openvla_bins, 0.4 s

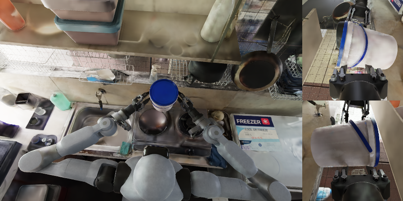R 153 -38 924, -58 -75 33, 1 -40 -91, 55. L -9 -30 925, 74 -57 36, 5 58 81, 56. Camera 1282, 2 -53 -85

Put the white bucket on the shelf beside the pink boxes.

110 120 51 131 128 135 158 110 119 50 131 124 124 160
